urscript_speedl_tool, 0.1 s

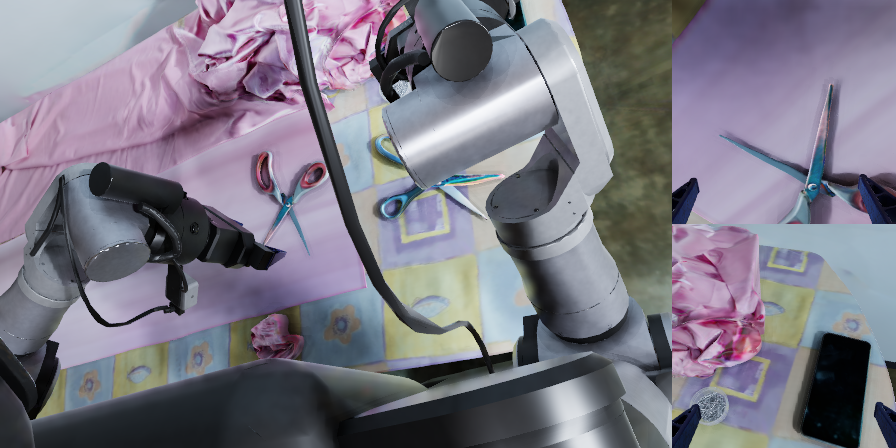R -131 504 337, -31 59 75, 92 -2 40, 103. L -455 627 109, 0 100 0, -86 0 51, 96. Camera 708, -45 88 17, 89 45 0

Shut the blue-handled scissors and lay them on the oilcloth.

speedl(in_tool([0.000, 0.000, 0.000, 0.00, 0.00, 0.00]), a=5) # right
rq_move(0) # right
speedl(in_tool([-0.096, 0.056, -0.001, -0.05, 0.03, -0.51]), a=5) # left
rq_move(15) # left
